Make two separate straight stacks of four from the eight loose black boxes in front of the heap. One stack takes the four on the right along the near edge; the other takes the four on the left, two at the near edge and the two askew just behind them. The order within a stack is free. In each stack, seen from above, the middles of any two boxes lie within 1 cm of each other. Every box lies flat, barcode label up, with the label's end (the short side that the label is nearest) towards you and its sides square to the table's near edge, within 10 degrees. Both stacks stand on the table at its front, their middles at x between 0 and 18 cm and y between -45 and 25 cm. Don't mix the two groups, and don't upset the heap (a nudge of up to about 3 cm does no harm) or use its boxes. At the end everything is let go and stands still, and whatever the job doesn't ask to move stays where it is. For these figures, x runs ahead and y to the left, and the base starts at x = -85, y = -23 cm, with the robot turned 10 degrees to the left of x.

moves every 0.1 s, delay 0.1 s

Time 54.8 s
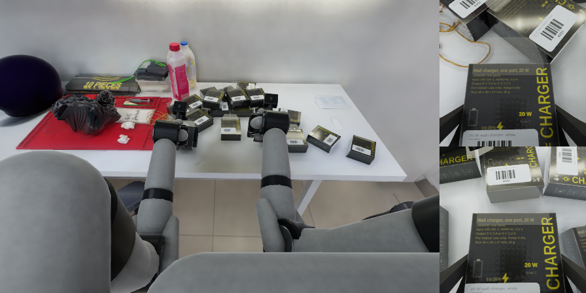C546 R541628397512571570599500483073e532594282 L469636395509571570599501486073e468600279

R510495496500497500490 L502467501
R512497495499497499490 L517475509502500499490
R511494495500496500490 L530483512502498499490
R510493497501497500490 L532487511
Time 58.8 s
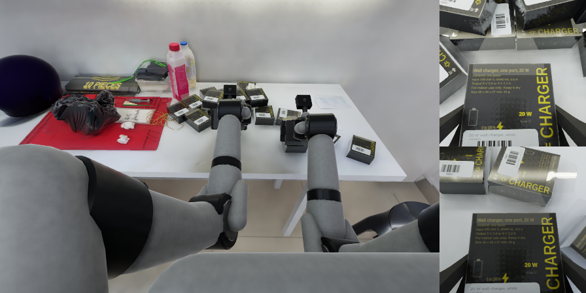C546 R565627392502570571600500498073e552601278 L510627406502570571600500497073e498587291

R506504502 L505504501
R505505501 L505506501
R504504501 L504504501
R502502500 L502503499
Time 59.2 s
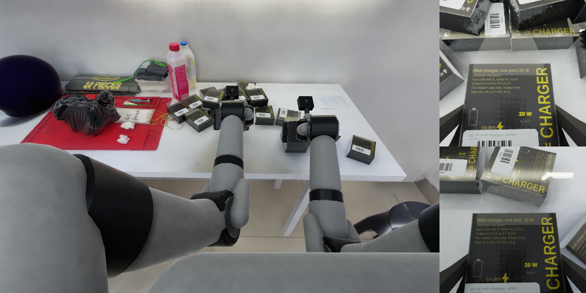C546 R567629392502570571600499498073e553601278 L511629407502570571600500497073e499586292

L500503498
L500503498
L500503498
L500503498
L500502499
hold
L500502499
L500502498
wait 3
R500500500500500500518 L500499500500500500514
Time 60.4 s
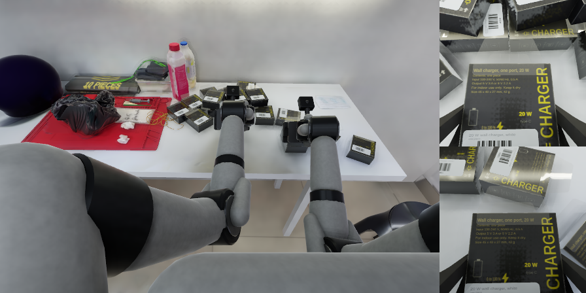C546 R567629393502570571600499498073e553601278 L512629407502570571600500497073e499585292

R500499500500500500518 L500499500500500500513
R500500500500500500514 L500499500500500500510
hold
hold
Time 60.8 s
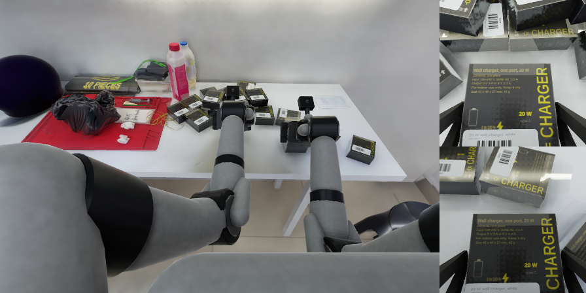C546 R567629393502570572600499499090e554601278 L512629407502570571600500497084e499585292

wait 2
R500482500 L500481500
R500464500 L500463500
R503464502500496500500 L486464500502496499500
R505474506502492500500 L473477497502493499500
R509489501500492499500 L465490493500491500500
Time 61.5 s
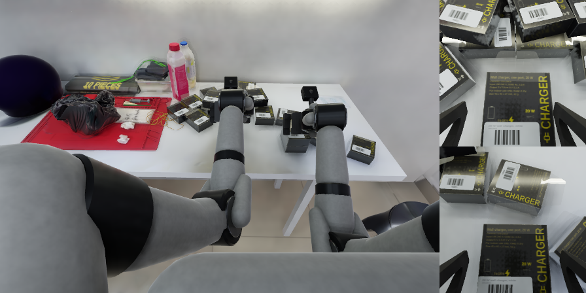C546 R567618394497569572600500504090e558600280 L507617407499569572600500502084e499586292

R509498498499496499500 L477500493498494500500
R509496500499496499500 L476502492498494499500
R509493502500493500500 L470496492499493499500
R513492502500493500500 L460493491499491499500
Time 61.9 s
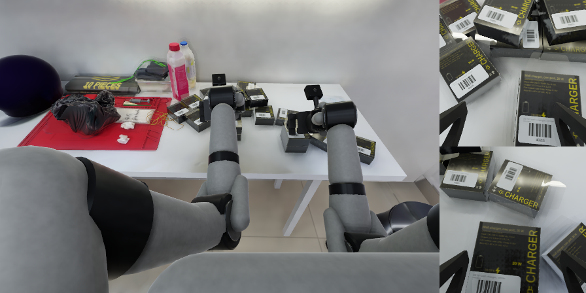C546 R570619393492570571599500511090e564599279 L498617404493571570600500510084e499587291

R511495501500496499500 L476497494499494500500e505500497
R508496503501495499500 L477499494499494500500e506500497
R508496503501493500500 L475499493499494497500
R513496502500492499500 L465496492500492497500
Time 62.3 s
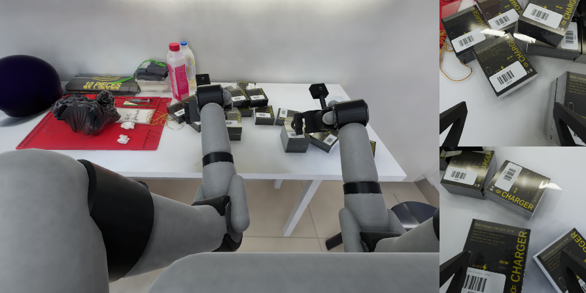C546 R573619393486571569598500520090e571598279 L485616402485572568598501520084e499588290

R511495502500495499500 L479497495501495499500
R509494503501495499500 L480498495500495499500
R508495503501493500500 L470501492499493499500
R513497502500493500500 L461498491499491499500
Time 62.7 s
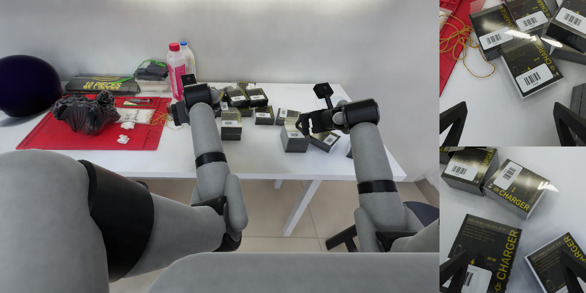C546 R576618393480571568596500529090e577596279 L475616399481573566596499529084e499588290

R511496502500496499500 L477496495500495500500
R509496503501495499500 L477495496501495500500
R508496503501493500500 L470493495501493499500e502494504
R513498502500492500500 L461494493500491499500e500493506
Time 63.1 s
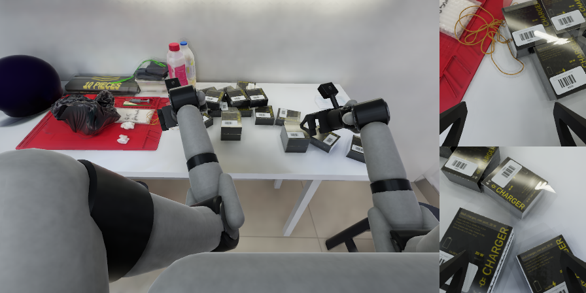C546 R580619393473571565592500538090e583593279 L461618395473574561592501540084e497588290

R510496502500496499500 L480494497501495499500
R509496502501496499500 L483491500501496499500
R508499502501493500500 L473493497501494499500
R512500502500492500500 L464494495501492499500
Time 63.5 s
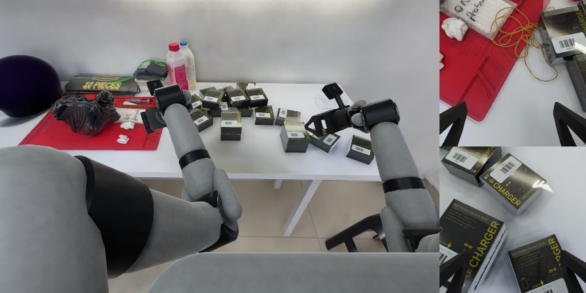C546 R583620394467571563589500546090e587591278 L449617393467575558587501549084e496587292

R510498502500496499500 L481495498501495499500
R508497503501495499500 L480495498500495499500
R507499503501493500500 L474496497500494499500
R511502502500493500500 L464495494501492500500
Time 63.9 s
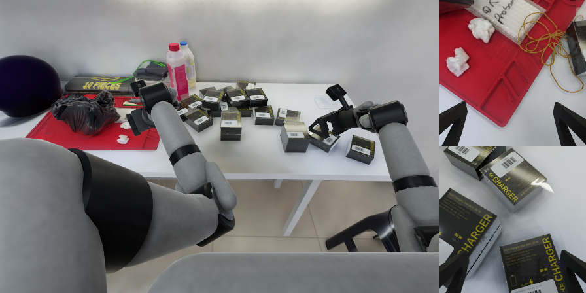C546 R586621394463571560585500553090e590589279 L441617390464576554583500555084e495585294

R507500502500495500500 L477495498501495500500
R506499502501495500500 L483495499500496500500e498490507
R505499503501495500500 L482495500501496500500
R506501502500495499500 L480494499501496500500
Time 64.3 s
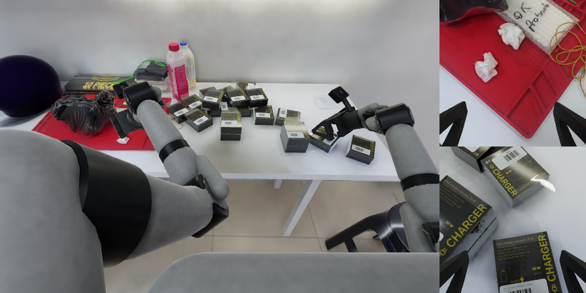C546 R589624394457571556580500560090e593586279 L428617387458576549577501564084e492582297

R505500502500496499500 L487496501501498499500
R503498502501497499500 L488496501501498499500
R502498502501497500500 L490496501501498500500
R502501501500496500500 L495498502
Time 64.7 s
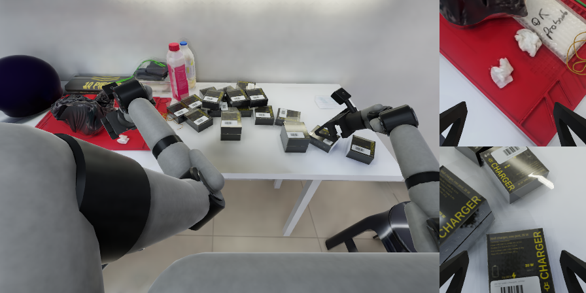C546 R591624394456571555577500563090e594585280 L424617386457577548575501566084e491580299

R504502501500495500500 L499500502e504495502
R504502502500495499500 L499503502e504495502
R504502502500495499500 L502503503
R502501502500495499500 L505501505
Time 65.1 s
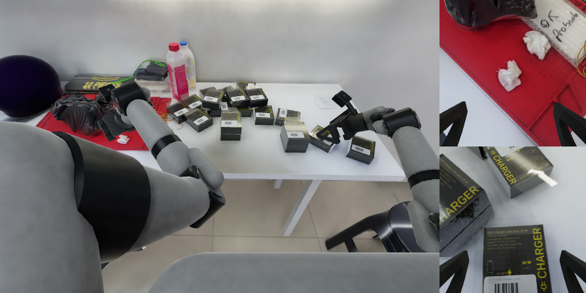C546 R593627394451571551573501569090e595583282 L422619386455576547574502567084e491580299

R502499502501497500500 L503499504
R501497502 L503499503
R500497502 L503500503
R500497502 L503499503
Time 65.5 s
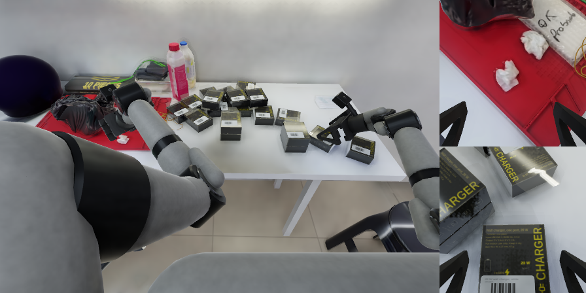C546 R593628394450570550571500571090e595582283 L422619386455576547574502567084e491580299

R499496502 L503499503
R499496501 L502500503
R499498501 L501500502
hold
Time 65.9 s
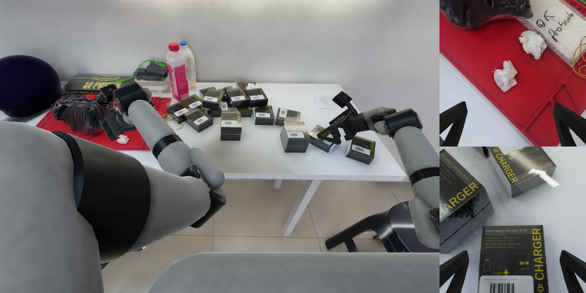C546 R593627395450570550571500571090e595581283 L422619387456576548574501567084e491580299

L500498501
L500498501
L500498501
L500498501
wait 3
R500503499499500499500
R499506498
R498511499
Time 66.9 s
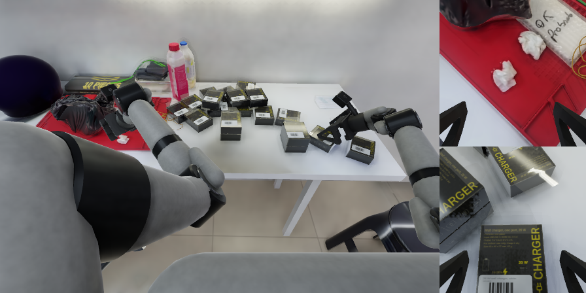C546 R593627395450571550571500571090e595581283 L422619387456576548575501567084e491579299

R499515499
R498515499
R497511500
R498509500
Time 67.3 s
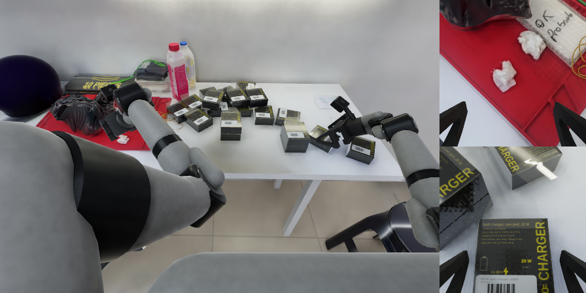C546 R593633394450571549571500571090e594582283 L422619387456576548575501567084e491579299

R498509501
R498508501
R498507501
R498504502
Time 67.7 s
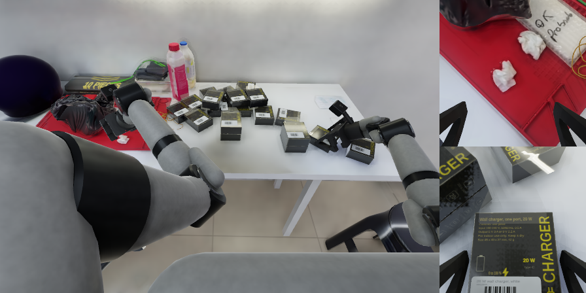C546 R593636394450572549571501571090e593582284 L422619387456576548575501567084e491579299

R498502502
R498500502
R498499501
R498500501
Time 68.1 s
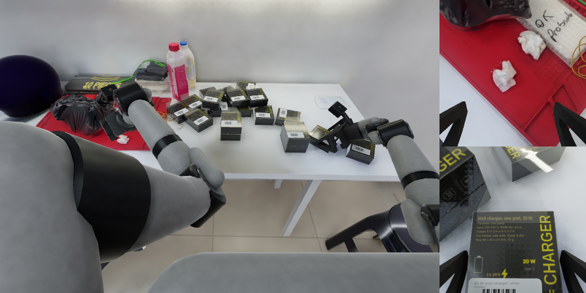C546 R593637394450572549571501571090e592582284 L422619387456576548575501567084e491579299

hold
hold
hold
hold
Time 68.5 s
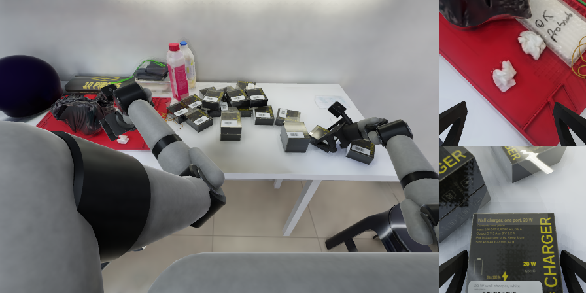C546 R593637394450571549571500571090e592582284 L422619387456576548575501567084e491579299

hold
R500499500500500500469
R500499500500500500469
R500499500500500500483
R500499500500500500487
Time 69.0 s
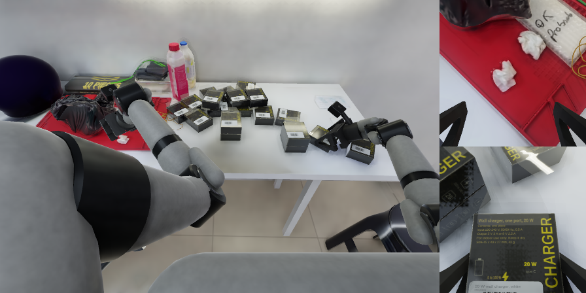C546 R593637394450571549571500571073e593582284 L422619387456576548575501567084e491579299

R500499500500500500487
R500499500500500500487
R500478500
R500457500
R504453502501507500490
R510461504501515500490
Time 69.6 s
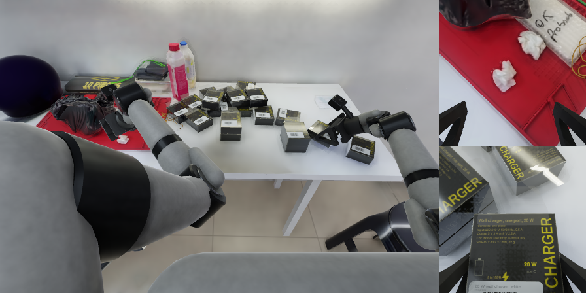C546 R592627395451571550571500570073e594583283 L422619387456576548575501567084e491579299

R497477499499519500490
R484484495498519501490
R473485496500518502490
R472485497500518501490
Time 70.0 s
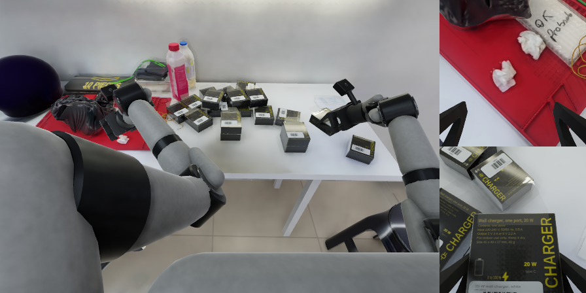C546 R588615395468571563589499546074e590588280 L422619387456576548575501567084e491579299

R471491496500518501490
R469496494500517501490
R471503494499516502490
R475506495499514502490
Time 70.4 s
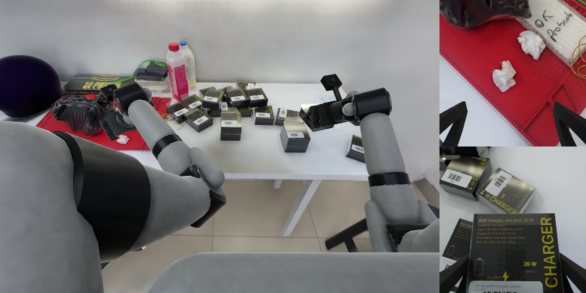C546 R579612394483571569597499526074e579594281 L422619387456576548575501567084e491579299

R481505497500512501490
R488503498500506501490
R491503498499505502490
R494503497499507501490
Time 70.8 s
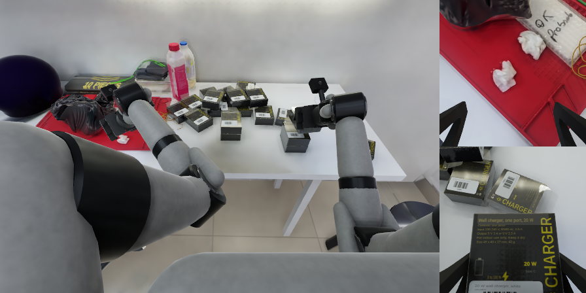C546 R571614394491570571599500513074e567597281 L422619387456576548575501567084e491579299

R491503497499506501490
R491503497499505501490
R493502498500505500490
R493502498500505500490
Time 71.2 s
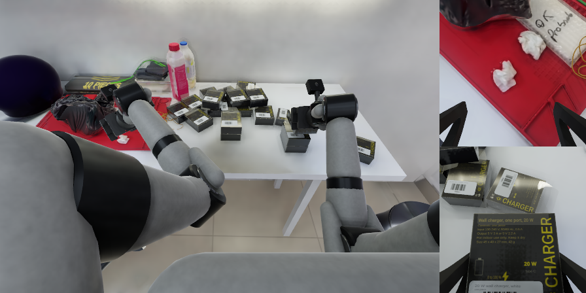C546 R569615393497570571600500505074e561598282 L422619387456576548575501567084e491579299

R492502498499504501490
R494501498500503501490
R497501499
R500502498
